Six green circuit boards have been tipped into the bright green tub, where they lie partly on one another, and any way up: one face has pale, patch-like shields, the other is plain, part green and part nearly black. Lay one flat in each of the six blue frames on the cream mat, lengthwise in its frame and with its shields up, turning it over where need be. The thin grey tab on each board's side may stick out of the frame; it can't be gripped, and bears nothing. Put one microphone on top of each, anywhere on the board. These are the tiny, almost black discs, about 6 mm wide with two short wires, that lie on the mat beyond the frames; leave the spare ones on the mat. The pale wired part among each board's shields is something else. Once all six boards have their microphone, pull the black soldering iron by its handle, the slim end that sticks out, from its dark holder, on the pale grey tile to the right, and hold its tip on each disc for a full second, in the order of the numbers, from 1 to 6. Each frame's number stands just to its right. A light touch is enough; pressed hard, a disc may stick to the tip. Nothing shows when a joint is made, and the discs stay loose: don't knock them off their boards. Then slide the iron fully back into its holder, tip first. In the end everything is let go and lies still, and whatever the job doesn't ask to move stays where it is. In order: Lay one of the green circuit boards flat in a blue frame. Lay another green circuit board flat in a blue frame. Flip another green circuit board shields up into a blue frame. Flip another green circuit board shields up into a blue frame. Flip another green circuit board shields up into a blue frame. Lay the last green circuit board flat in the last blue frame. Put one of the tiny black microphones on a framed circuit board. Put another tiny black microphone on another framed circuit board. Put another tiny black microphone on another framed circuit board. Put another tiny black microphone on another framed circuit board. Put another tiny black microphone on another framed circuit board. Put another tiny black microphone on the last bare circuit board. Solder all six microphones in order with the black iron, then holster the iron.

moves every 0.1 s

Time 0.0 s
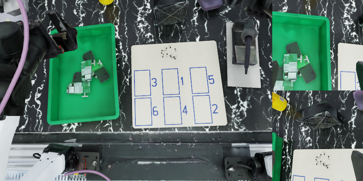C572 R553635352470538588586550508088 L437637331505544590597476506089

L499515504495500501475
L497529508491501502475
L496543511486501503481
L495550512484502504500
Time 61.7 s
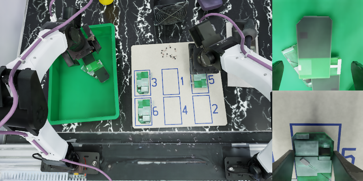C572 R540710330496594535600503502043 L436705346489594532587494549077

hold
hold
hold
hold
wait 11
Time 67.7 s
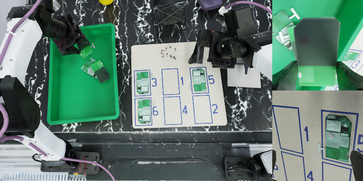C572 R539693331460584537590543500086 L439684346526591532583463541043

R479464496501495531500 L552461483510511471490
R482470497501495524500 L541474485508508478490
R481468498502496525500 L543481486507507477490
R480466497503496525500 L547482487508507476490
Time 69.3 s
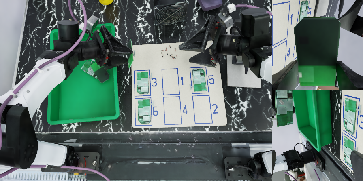C572 R523675333415538536539592495086 L480676333583544535540410518043

R481474498505495521500 L535476489512506479490
R478480496505495521500 L537476487511507478490
R479483496504495520500 L533475490511506479490
R480485496505495519500 L532482489510506479490
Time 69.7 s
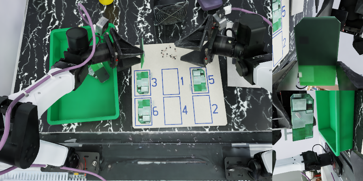C572 R518673333410523536523597495086 L490673331590527535524404511043

R485485496505495515500 L525486489508505484490
R488484496506495513500 L521483489508505485490
R490485495506495512500 L517481490509504487490
R490489493506495511500 L517484489508504488490
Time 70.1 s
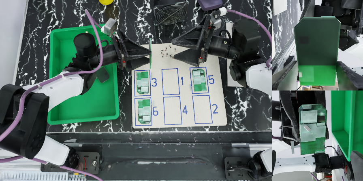C572 R514671334408513537512599496086 L496671330593515533513401507043

R490493492504495509500 L516489487506504489490
R492493492504495508500 L513491488506503490490
R493491493505496508500 L511491490506502491490
R494493493505496507500 L510491491506502492490
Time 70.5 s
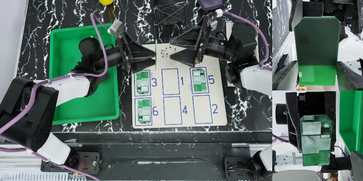C572 R512671334407506536505600496086 L500671328595508530507400504043

R494495492504496507500 L511491490506502492490
R495495493504496505500 L508492491505501493490
R496495493504497504500 L505493492504501495490
R498495493504497502500 L502494493503500496490
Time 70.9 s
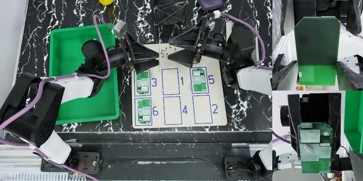C572 R511670334406502535501600496086 L502670327596503528502400502043

R499496493504497501500 L501494494503500497490
R499498493503497501500 L501496494503500497490
R499498494503498501500 L501497494503499498490
R499499494503498501500 L501497495502499498490
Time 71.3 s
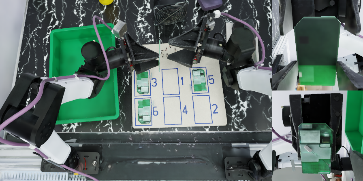C572 R511669333406500535500600498086 L502669326596501528501400501043

R499499495502498500500 L501497497
R499500497 L501496499
L500497500
hold
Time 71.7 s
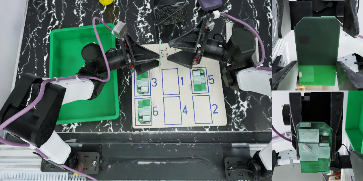C572 R510669332406500533499600499086 L503669326596500529500400500043

hold
hold
hold
R495500501
R491500501500501499500
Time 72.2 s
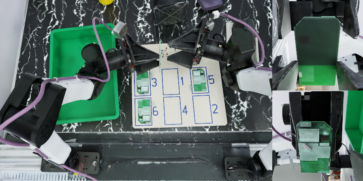C572 R510669332405500532500600500086 L503669326596500529500400500043

R488500502
R489500504499503498500
R491499508499504498500
R492499510499505498500
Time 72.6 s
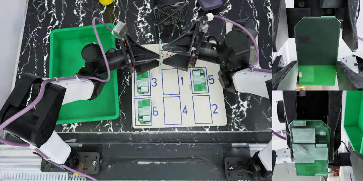C572 R506671330405502530501600499086 L503669326596500529500400500043

R492496510500505499500
R493494511501505499500
R495493511501505499500
R498492512501504500500
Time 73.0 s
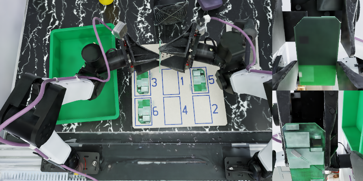C572 R504672329405503532503600497086 L503669326596500529500400500043

R499490511502504500500
R500489511502503501500
R500489511502503501500
R500489511502503501500
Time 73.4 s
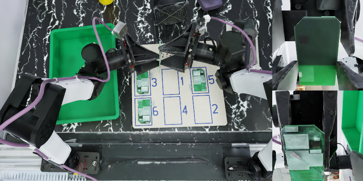C572 R504672330405503532503600497086 L503669326596500529500400500043

R500490509502503501500
R500493506
R501497503
R501497501
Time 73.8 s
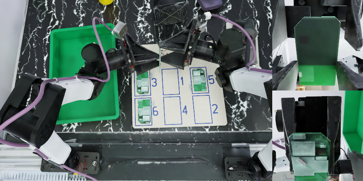C572 R504670332406503534502600498086 L503669326596500529500400500043

R500497501
R500497500
R500497500
R501498499
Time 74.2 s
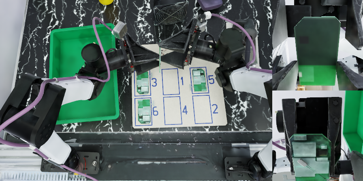C572 R504670332406503535502600498086 L503669326596500529500400500043

R501498499
R500498499
R500498499
R500498499
R500498499
R500498499
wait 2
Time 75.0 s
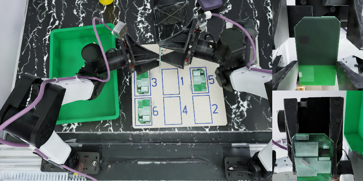C572 R504670332406502535502600498086 L503669326596500529500400500043

hold
R500501499500500499460
R500501499500500499460
R500501499500500499460
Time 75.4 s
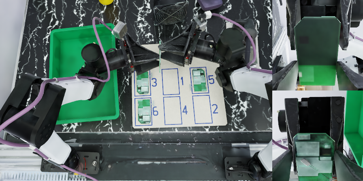C572 R504669332406503535502600498047 L503669325596500529500400500043

R500502500500500500481
R500501500501500500486
R500501500501500500487
R500501500501500500487
R500501500501500500487
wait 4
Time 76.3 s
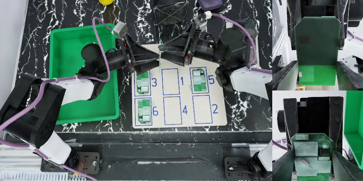C572 R504669332406503535502600498044 L503669325596500529500400500043

L500501501500501500535
L500501501500500500535
L500501501500500500530
R500502500
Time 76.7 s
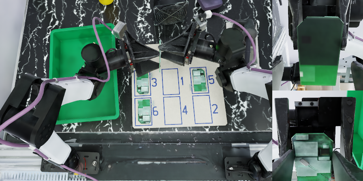C572 R504669332406502535502600500044 L503669325596500529500400500077

R500503500
R500503500
R500503500
R500503500
R500503500
R500503500
R500503500
R512506498498500494490 L485501502499498506500
R525509496498500489490 L470502504498496511500
R523508495498500489490 L471501503498497510500
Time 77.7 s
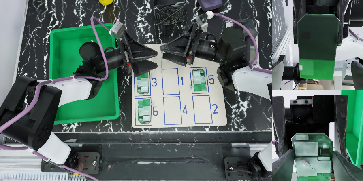C572 R507671333407507536507600499044 L499669327595505532504400501077

R525507489500499485490 L467501502498495514500
R520512481500497480490 L470509499495495519500
R520519474498497475490 L467516500491494525500
R521520472498497473490 L462513505492492527500
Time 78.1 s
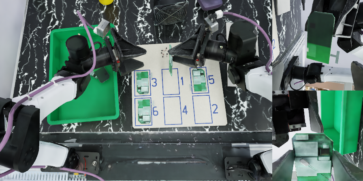C572 R513673329409522536524597500044 L490669328591520537520402504077

R523521474499498472490 L461514507492491528500
R524522477499499471490 L460520505490491529500
R524523477499500471490 L459524503488490530500
R525522476499500471490 L459522502489490530500
